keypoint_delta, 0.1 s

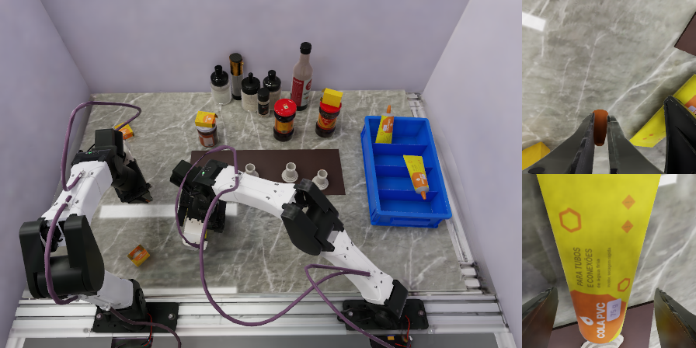R -169 930 453, -28 96 -8, -96 -27 7, 68. L -307 866 468, 10 94 33, 87 -24 43, 11. Camera 957, 0 85 53, 100 0 0

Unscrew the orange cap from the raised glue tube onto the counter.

R498497501505501500496499501 L500500500490503495510497505
